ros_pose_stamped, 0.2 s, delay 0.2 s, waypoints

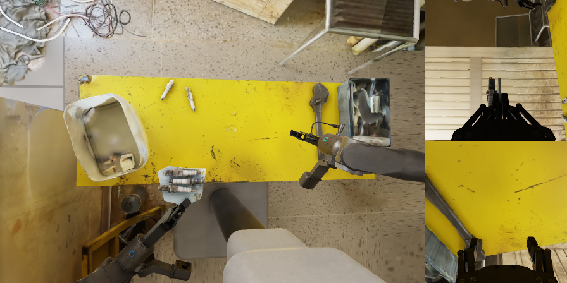R 308 -194 134, 17 -4 -98, 26 97 0, 72. L 147 191 280, 70 -71 2, 2 -1 -100, 4. Camera 309 209 905, -2 -13 -99, -1 -99 13
right_pose: {position: {x: 0.3076, y: -0.1938, z: 0.1345}, orientation: {x: 0.131, y: 0.987, z: -0.011, w: 0.087}}
right_gripper: {position: 0.0715}
left_pose: {position: {x: 0.1470, y: 0.1914, z: 0.2796}, orientation: {x: -0.262, y: 0.651, z: -0.659, w: 0.272}}
left_gripper: {position: 0.0037}

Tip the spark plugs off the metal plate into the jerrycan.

right_pose: {position: {x: 0.3077, y: -0.1937, z: 0.1346}, orientation: {x: 0.133, y: 0.987, z: -0.009, w: 0.084}}
right_gripper: {position: 0.0724}
left_pose: {position: {x: 0.1486, y: 0.2179, z: 0.2972}, orientation: {x: -0.294, y: 0.645, z: -0.643, w: 0.290}}
left_gripper: {position: 0.0000}
